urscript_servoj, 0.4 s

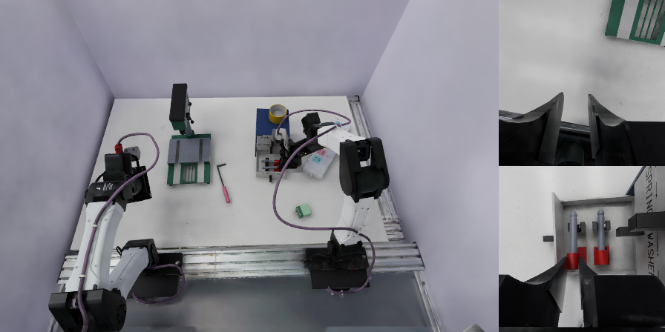R joints 9 110 70 -40 -50 -68, 341 -144 66, 0 77 -63, 99 -10 -12, 15. L joints 3 48 45 -52 -4 -6, 198 325 152, 55 11 -83, 18 -98 -1, 33. Camera -184 -2 954, 51 -2 -86, -3 -100 1
servoj([0.1500, 1.9166, 1.2256, -0.7048, -0.8768, -1.1829]) # right
rq_move(210) # right
servoj([0.0547, 0.8435, 0.7785, -0.9161, -0.0778, -0.0987]) # left
rq_move(158) # left

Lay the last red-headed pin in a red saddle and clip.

servoj([0.1271, 1.9488, 1.2347, -0.6991, -0.9763, -1.2256]) # right
rq_move(255) # right
rq_move(155) # left
